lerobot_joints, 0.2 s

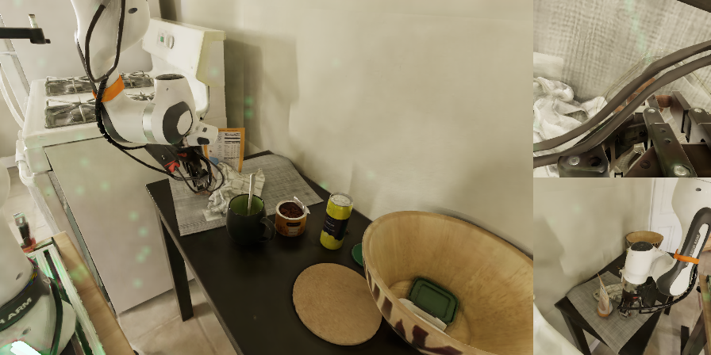R joints 24 23 0 -141 -11 173 39, 464 223 31, 15 5 -99, 6 100 6, 20. Camera 105 -426 519, 61 59 -53, 72 -70 5
{"j1.pos": 24.4, "j2.pos": 22.6, "j3.pos": -0.2, "j4.pos": -140.8, "j5.pos": -11.5, "j6.pos": 173.1, "j7.pos": 38.8, "grip.pos": 22}

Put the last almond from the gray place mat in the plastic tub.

{"j1.pos": 24.4, "j2.pos": 22.5, "j3.pos": -0.2, "j4.pos": -141.0, "j5.pos": -11.5, "j6.pos": 173.2, "j7.pos": 38.8, "grip.pos": 37}
